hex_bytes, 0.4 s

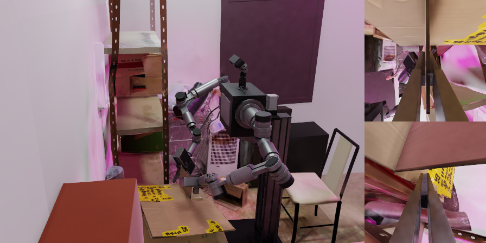R -43 939 1630, -42 42 -81, -42 -88 -24, 0. L 35 882 1490, -29 56 77, -95 -12 -27, 3. Camera 1033, 0 34 94, 100 0 0

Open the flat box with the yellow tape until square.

7C682A71F833813859FFF800800800800800800FFF
